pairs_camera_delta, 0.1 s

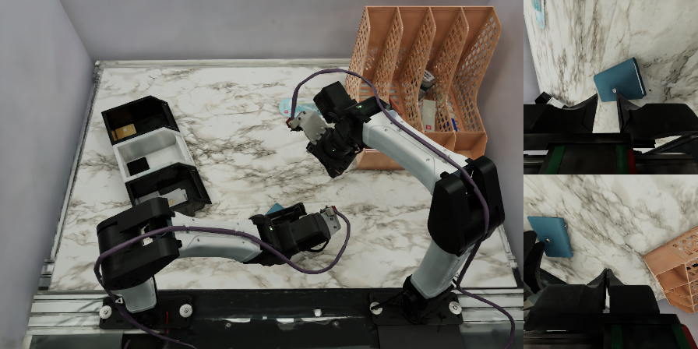R 169 -9 966, -22 32 92, 59 -71 38, 3. L 45 118 967, 23 -22 95, 39 91 12, 39. Camera 955, 0 -49 -87

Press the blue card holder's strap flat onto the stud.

R: position x=+0 y=+0 z=+0 grip=+1 | L: position x=+24 y=-3 z=-17 rotation rx=-6.1 ry=+6.5 rz=-10.3 grip=+1
